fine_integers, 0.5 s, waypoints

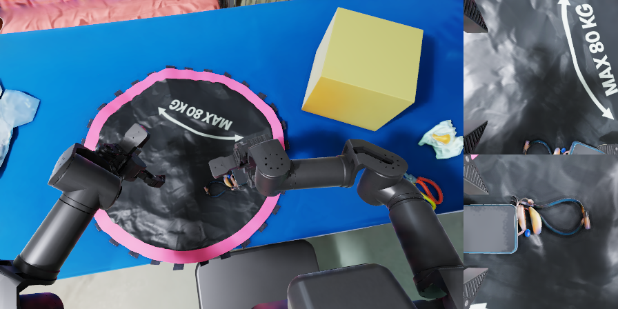R 425 29 52, 1 0 -100, 98 20 1, 96. L 461 329 128, 18 -25 -95, -81 -59 0, 108. Camera 191 143 1004, 29 -8 -95, -16 -99 3
42549,2881,5199,19832,24213,56,9600,46123,32879,12822,26517,-13430,4215,10780

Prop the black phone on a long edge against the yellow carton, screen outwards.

42335,2741,1602,19791,24404,5,5987,46069,32777,12801,26520,-13447,4215,10735
